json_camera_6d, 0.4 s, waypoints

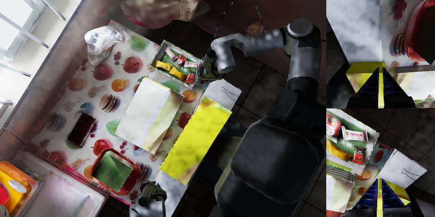R 217 -133 1220, -4 17 98, 100 0 4, 12. L -33 349 1172, 6 -3 100, -85 -53 3, 11. Camera 1302, 0 -7 -100
{"right": {"position": [0.217, -0.133, 1.220], "rotation": [-0.001, -0.985, 0.174, 0.999, 0.005, 0.035], "gripper": 0.012}, "left": {"position": [-0.033, 0.349, 1.172], "rotation": [-0.530, 0.846, 0.053, -0.846, -0.532, 0.033], "gripper": 0.011}}

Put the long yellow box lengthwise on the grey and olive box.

{"right": {"position": [0.268, -0.058, 1.207], "rotation": [0.432, -0.875, 0.218, 0.898, 0.440, -0.016], "gripper": 0.003}, "left": {"position": [0.021, 0.345, 1.178], "rotation": [-0.538, 0.837, 0.101, -0.838, -0.544, 0.039], "gripper": 0.002}}
